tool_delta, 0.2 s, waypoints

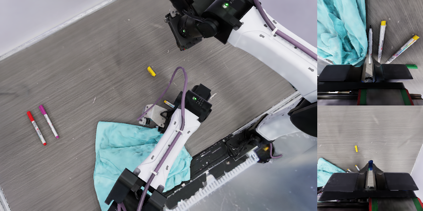R 69 565 303, -26 87 41, 85 0 53, 13. L 73 725 45, -23 97 -13, 21 18 96, 18. Camera 752, 0 98 19, 100 0 0

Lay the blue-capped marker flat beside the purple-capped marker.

R500500500500500500487 L495503499496498500499
